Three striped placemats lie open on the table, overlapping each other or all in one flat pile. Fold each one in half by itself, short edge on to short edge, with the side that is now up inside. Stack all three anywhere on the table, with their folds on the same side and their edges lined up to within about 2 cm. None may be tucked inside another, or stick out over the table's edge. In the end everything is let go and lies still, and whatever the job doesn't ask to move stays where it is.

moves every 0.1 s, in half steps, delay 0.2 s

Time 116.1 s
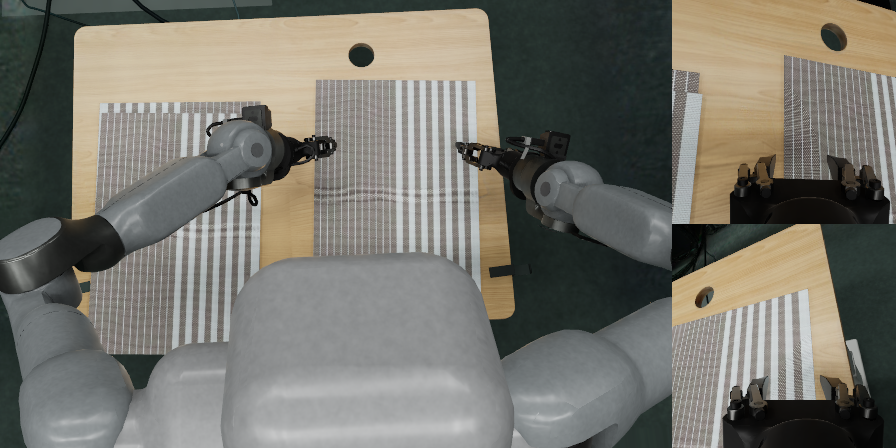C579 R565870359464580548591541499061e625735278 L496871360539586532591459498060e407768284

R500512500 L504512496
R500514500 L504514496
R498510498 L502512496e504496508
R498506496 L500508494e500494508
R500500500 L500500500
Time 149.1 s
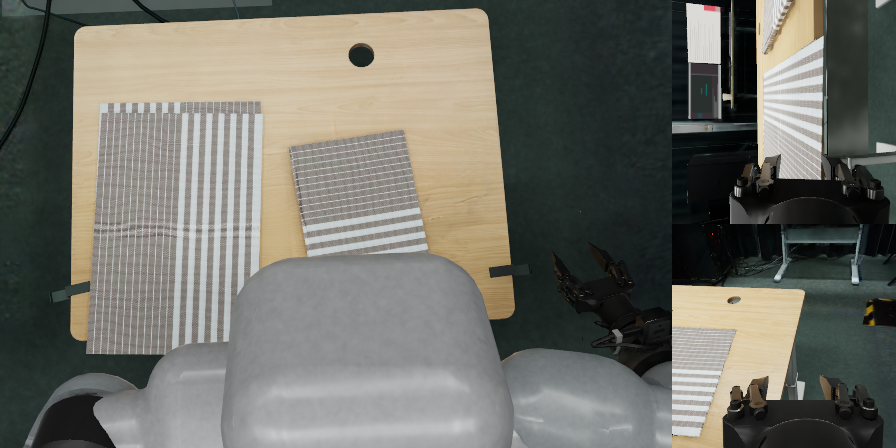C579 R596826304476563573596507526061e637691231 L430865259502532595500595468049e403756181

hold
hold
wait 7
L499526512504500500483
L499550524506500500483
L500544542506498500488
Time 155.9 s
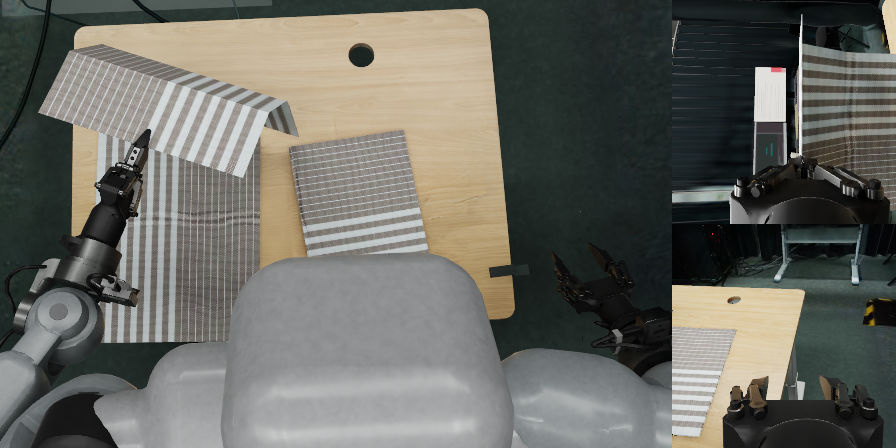C579 R596826304476563573596507526061e637691231 L440779340536515592496599485002e374737197

L550514497500530502498
L536510500500522502498
L534510500500520502498
L554512495500530502498
L538510500500522504498
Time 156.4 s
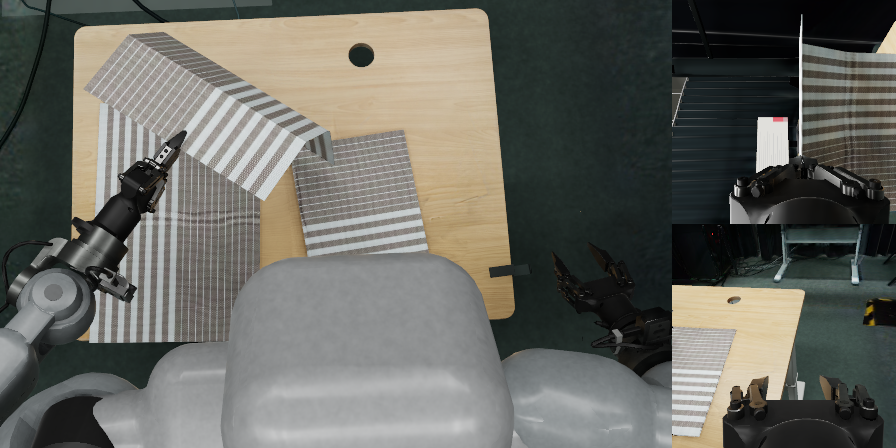C579 R596826304476563573596507526061e637691231 L452779339556514582493599488002e370735206

L536510502500522504498
L554510495500530502498
L538510500500522502498
L538512496500522502498
L553512487500532502498
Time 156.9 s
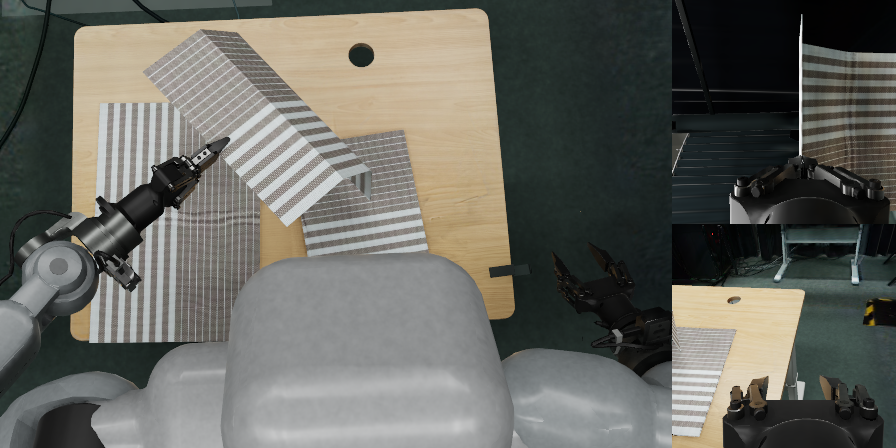C579 R596826304476563573596507526061e637691231 L466779336573514566490599490002e368738214

L532510494500522502498
L528512496500520502498
L547516483498530502498
L533512492500520500498
L532512496500518502498
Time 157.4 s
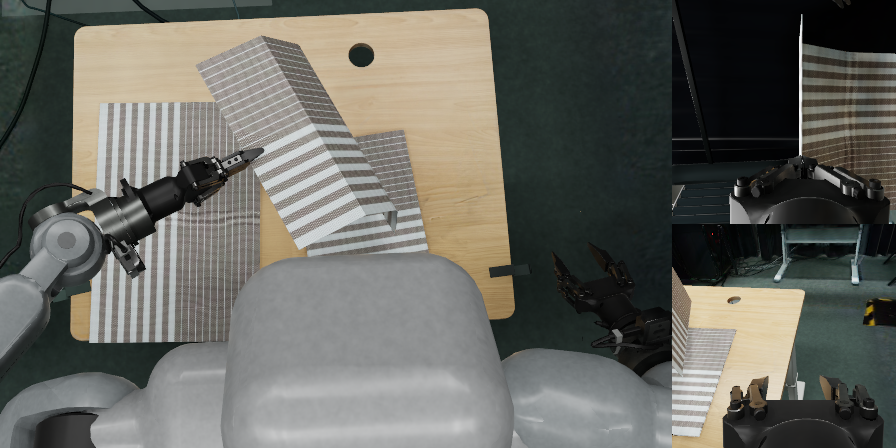C579 R596826304476563573596507526061e637691231 L480779332588514545488599493002e370746222

L549518483498526502498e507522554
L547514489500522500498e503512558
L546520495500516502498
L556522495500514502498
L566520494498514500498
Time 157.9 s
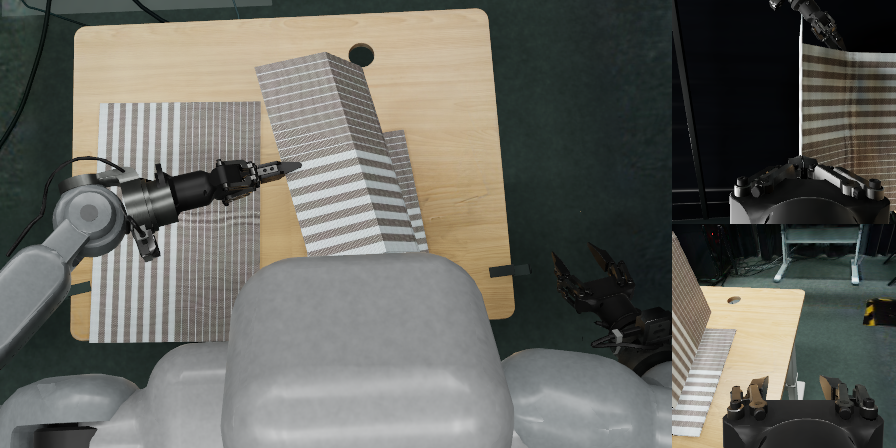C579 R596826304476563573596507526061e637691231 L493781327596514525487599496002e372752233

L540518500498508502498e505506548
L520536507498502506498e493490544
L511558511497500512498
L480546503495500518498
L440522498497498522498
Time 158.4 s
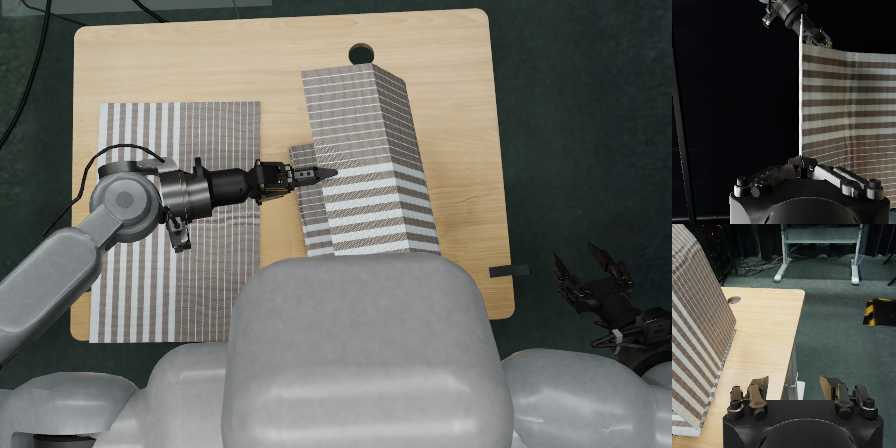C579 R596826304476563573596507526061e637691231 L504784325597515517485599497002e376757242

L422504495499498524498e442410499
L452496493499500514498e457430508
L453504489497502516498
L441508487495500520498
L426508490497500524498
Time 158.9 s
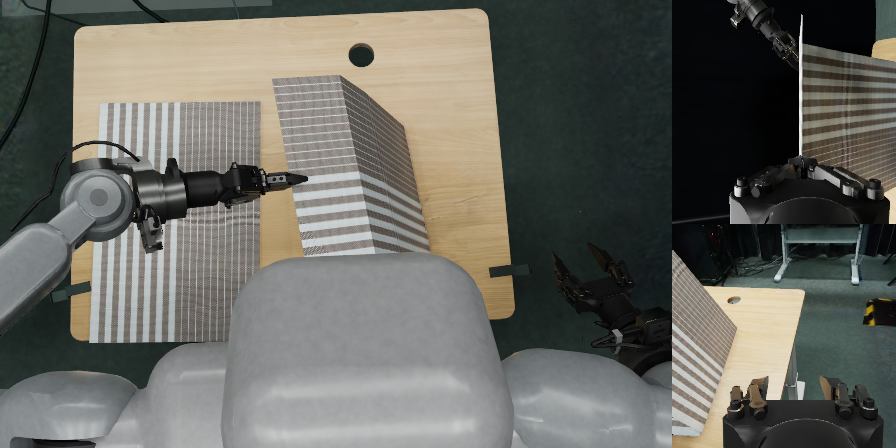C579 R596826304476563573596507526061e637691231 L493790324593532516468595494002e368744243

L452502493499500516498
L456516497499500514498
L448532493499500518498
L436544492497498522498e486454495
L456532495497498516498e490466501
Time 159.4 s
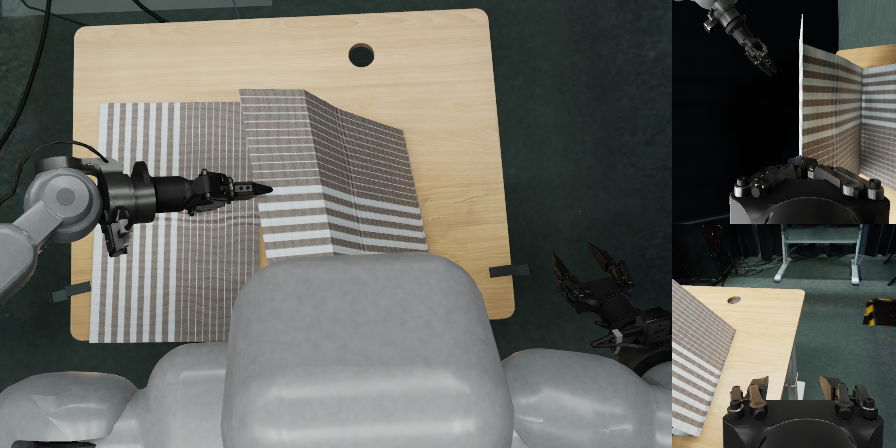C579 R596826304476563573596507526061e637691231 L479793321587547515454588491002e362732240

L464542496497500514498
L462556498497500516498
L452572499495498520498
L464550502497496514498
L472554500497498510498
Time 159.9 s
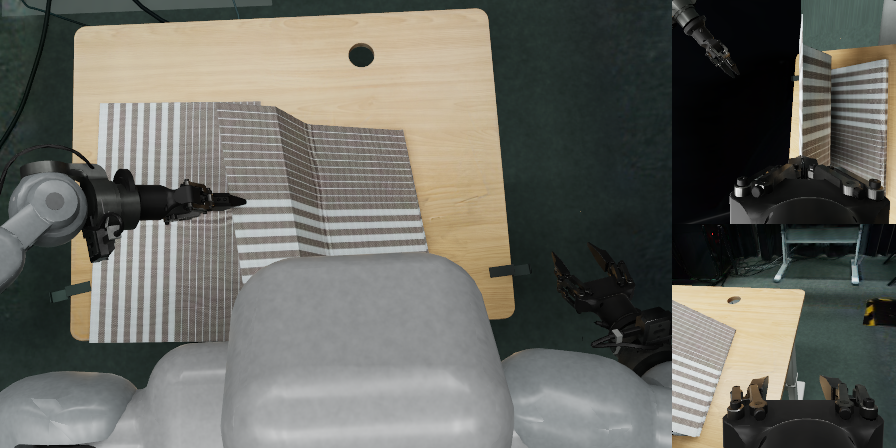C579 R596826304476563573596507526061e637691231 L469804319579559513441580490002e361727240

L472570500497498510498
L470582500495498512498
L476558501498496508498
L476558503497496512498e503508514
L474568500497498516498e505514518
